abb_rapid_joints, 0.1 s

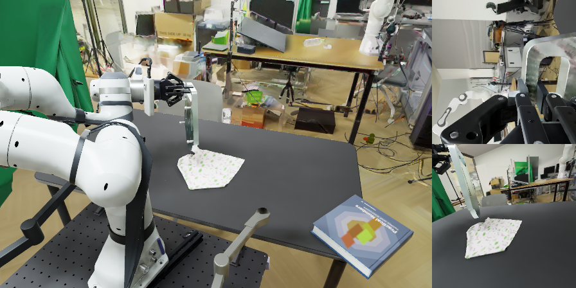R joints 123 68 -91 -146 -31 150 24, 517 82 343, 64 -76 -10, -7 7 -100, 15. Camera -403 -414 778, 77 32 -55, 39 -92 0
MoveAbsJ [123.3,67.7,-91.2,-146.0,-31.5,149.8,23.5], vmax, fine, tool0;
g_MoveTo 15.3;

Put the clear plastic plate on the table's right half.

MoveAbsJ [121.3,68.1,-92.5,-151.6,-31.5,148.0,24.8], vmax, fine, tool0;
g_MoveTo 0.1;
